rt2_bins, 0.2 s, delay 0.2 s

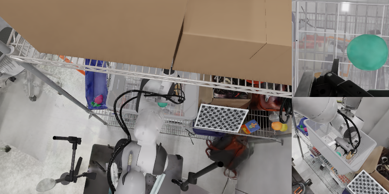R 688 -95 85, -20 -4 -98, -10 99 -1, 87. Camera 324 -40 1328, 28 5 -96, 17 -99 0

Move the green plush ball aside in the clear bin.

0 127 128 121 128 128 128 1
